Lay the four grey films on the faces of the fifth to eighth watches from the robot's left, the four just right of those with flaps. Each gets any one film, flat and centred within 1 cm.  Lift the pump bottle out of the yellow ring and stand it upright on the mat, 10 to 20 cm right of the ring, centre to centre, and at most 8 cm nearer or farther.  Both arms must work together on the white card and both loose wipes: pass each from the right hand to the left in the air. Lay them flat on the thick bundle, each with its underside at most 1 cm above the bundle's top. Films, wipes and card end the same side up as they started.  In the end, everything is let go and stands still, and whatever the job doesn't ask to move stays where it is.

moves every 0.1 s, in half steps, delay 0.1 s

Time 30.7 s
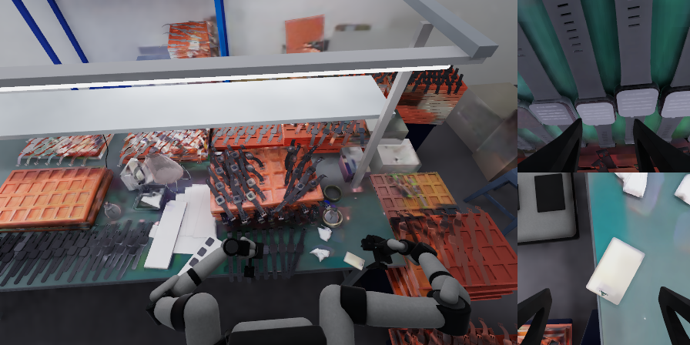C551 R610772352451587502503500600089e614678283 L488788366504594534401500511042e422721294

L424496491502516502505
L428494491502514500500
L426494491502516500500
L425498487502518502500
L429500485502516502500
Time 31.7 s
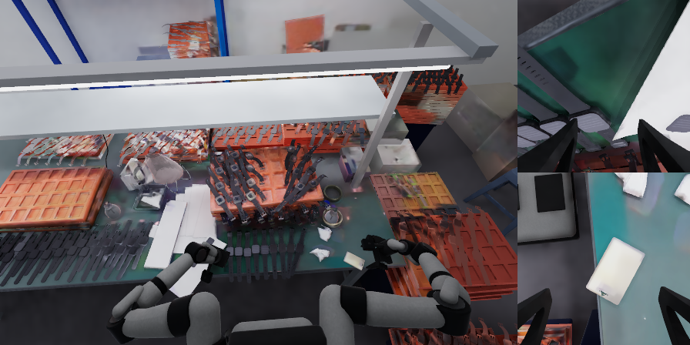C551 R610772352451587502503500600089e614678283 L453787359514593534408499540050e406704281

L431500485502514500500
L429500487500510500500
L427504489500506502500
L432502491502504502500
L458502493
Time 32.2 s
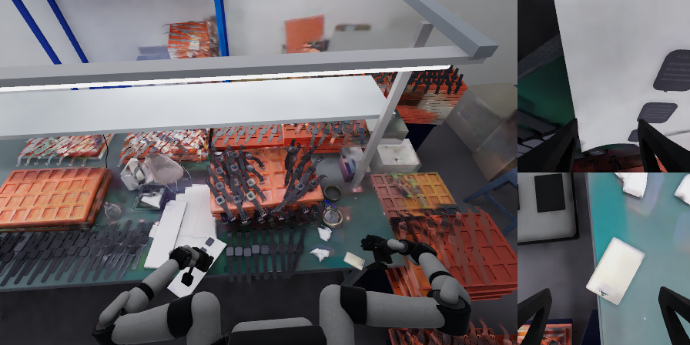C551 R610772352451587502503500600089e614678283 L437788355517593533413499550050e402697276

L466508498500502500505
L470512502500502500505
L472512504
L482508505
L486506505
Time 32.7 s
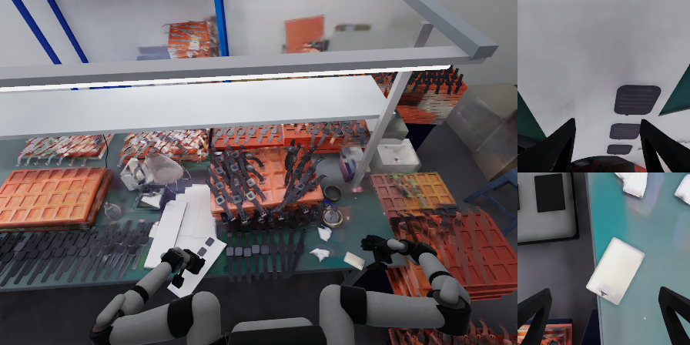C551 R610772352451587502503500600089e614678283 L428790354517593532414498551054e402696275

L488506505
L492506503e503490508
L492504505e503488510
L493496510
L493494512
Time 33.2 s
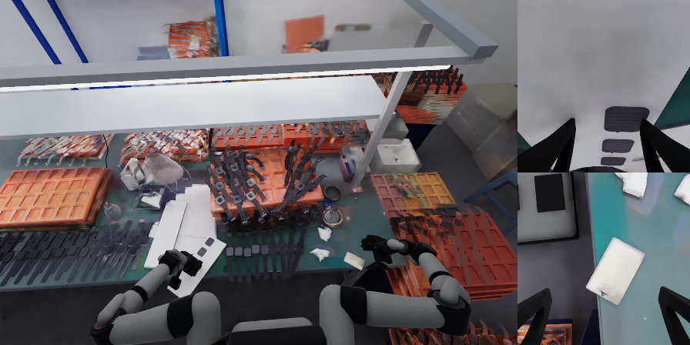C551 R610772352451587502503500600089e614678283 L425793354517593532414498550054e402695276

L494500506
L496500506
L500500506
L504498506e503492508
L502496506e502490506
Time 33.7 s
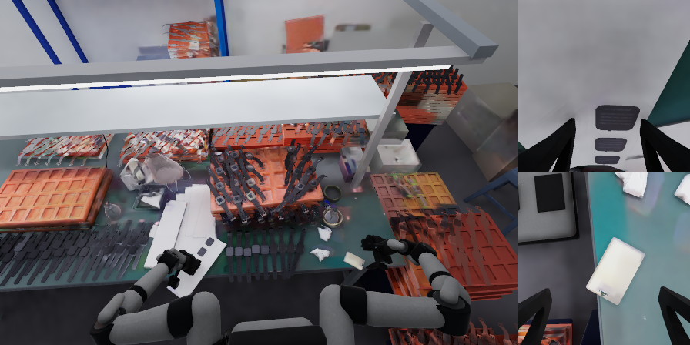C551 R610772352451587502503500600089e614678283 L423793354517593532414498550054e402695276

L499492508
L501494508
hold
hold
hold
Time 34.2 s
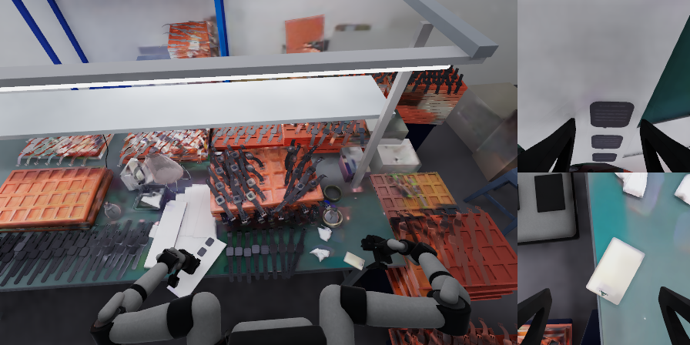C551 R610772352451587502503500600089e614678283 L423792355517593533414497551054e402694277

hold
hold
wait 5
L496500502500500500494
L494506506500500500494
L493508508500500500495
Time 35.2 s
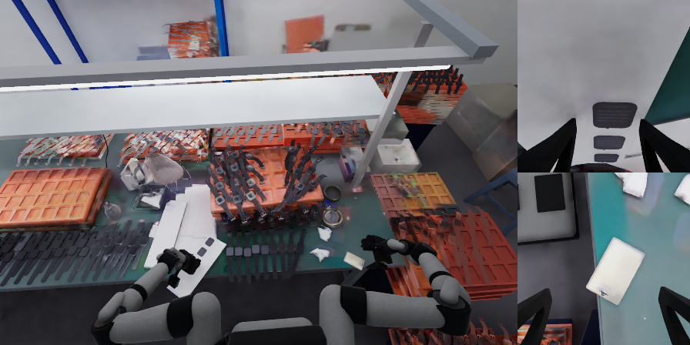C551 R610772352451587502503500600089e614678283 L423793355517593533414498551050e402694277

L498508506500500500495
L498506502500500500495e505490512
L498506502e507486515
L496504504
L496504504
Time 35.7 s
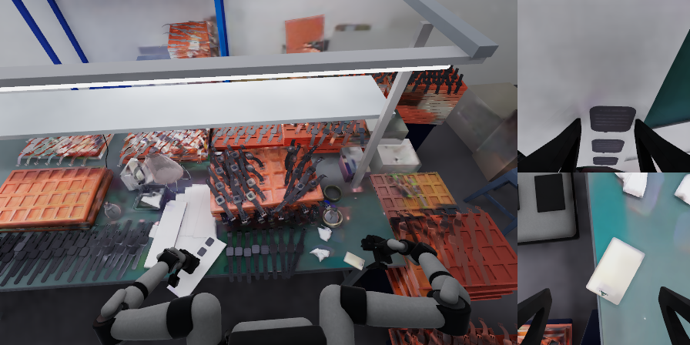C551 R610772352451587502503500600089e614678283 L423794356518593532414498552044e403693279

L496506500
L496504500500498502481
L496504500500498502481
L496504498500498502491
L496504498500500500494
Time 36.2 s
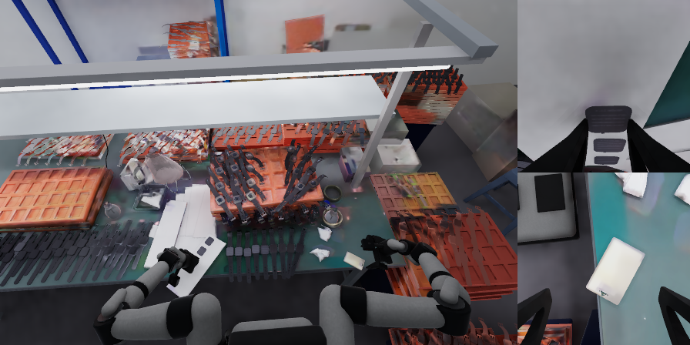C551 R610772352451587502503500600089e614678283 L423794357517593533414498551032e404693279

L496504496500500500494
L496504496500500500494
L496504496500500500504
L498502496
L498502494
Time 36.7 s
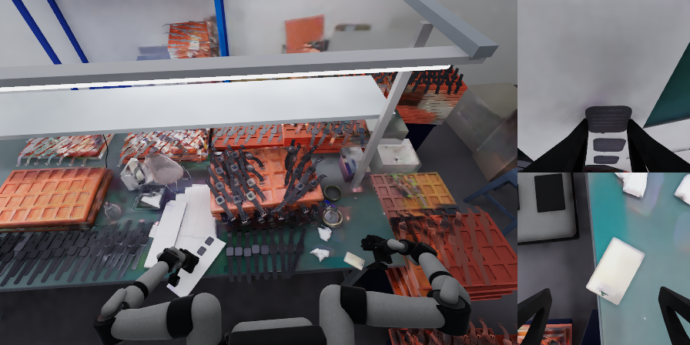C551 R610772352451587502503500600089e614678283 L423794357517593533414498551032e404693279

L498502494
L500500500
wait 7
L498496500
L498490500
L500480500
L500470500
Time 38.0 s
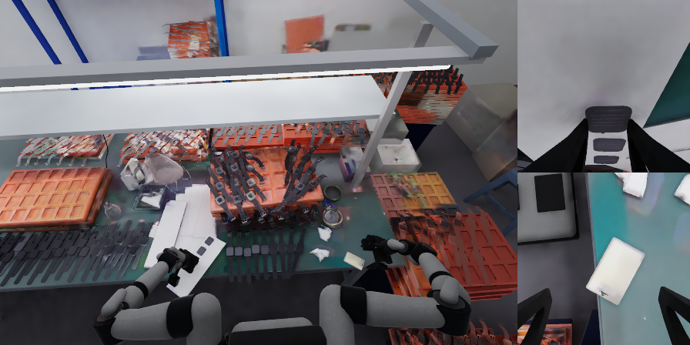C551 R610772352451587502503500600089e614678283 L423793356517593533414498551032e403693279

L528460506502498500500e502462504
L557456510502496500500e503464508
L555458518
L562470526506494498500
L569488521502488500500
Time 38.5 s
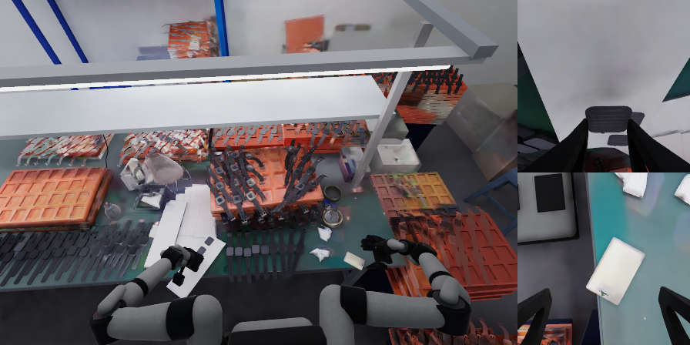C551 R610772352451587502503500600089e614678283 L430787356515593533412497547032e404688280

L567492515500492498500
L575490519502492496500
L571490519502488500500
L565490517502492500500
L573488519502494498500
